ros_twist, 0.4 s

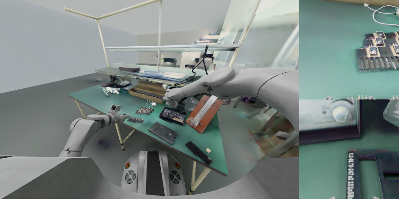R 525 -235 61, 62 -35 -70, -49 -87 0, 33. L 345 234 81, 81 -23 -54, -28 -96 0, 33. Base. Camera -239 24 582, 87 0 -50, 0 -100 0

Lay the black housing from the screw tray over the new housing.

right_twist: {linear: {x: 0.012, y: -0.005, z: -0.025}, angular: {x: 0.00, y: 0.00, z: 0.00}}
right_gripper: {position: 0.034}
left_twist: {linear: {x: 0.000, y: 0.000, z: 0.000}, angular: {x: 0.00, y: 0.00, z: 0.00}}
left_gripper: {position: 0.034}
cmd_vel: {linear: {x: 0.000, y: 0.000}, angular: {z: 0.000}}
